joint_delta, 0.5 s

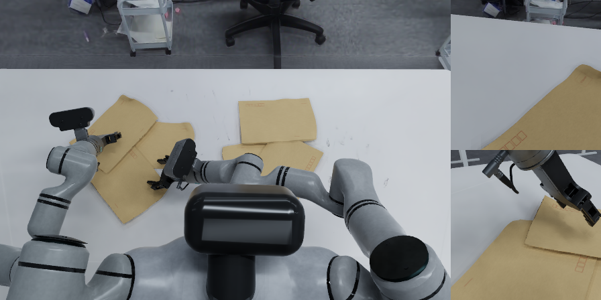R joints 55 120 -143 -66 -131 -22 176, 327 201 44, 25 75 -61, 95 -31 0, 64. L joints -8 -101 94 96 161 64 -208, 433 368 51, 61 13 -78, 21 -98 0, 64. Camera -49 7 944, 45 1 -89, 1 -100 0

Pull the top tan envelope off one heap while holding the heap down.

R526501445546523562528500 L505486510467513465505500
